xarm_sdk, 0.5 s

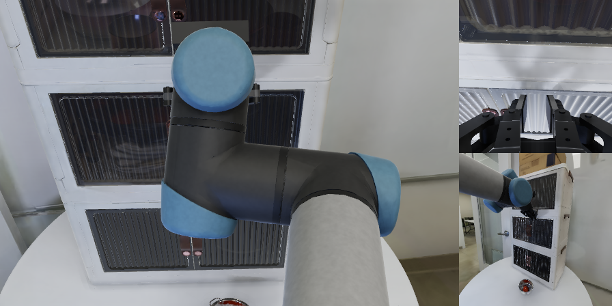R 752 -84 516, 74 -8 -67, -12 -99 -1, 21. Camera 167 -9 947, 73 -13 -67, -18 -98 -1
arm.set_servo_cartesian([751.8, -84.4, 516.1, -179.4, -47.9, -7.3])
arm.set_gripper_position(208)

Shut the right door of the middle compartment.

arm.set_servo_cartesian([701.8, -73.3, 565.2, -179.4, -47.9, -7.3])
arm.set_gripper_position(614)
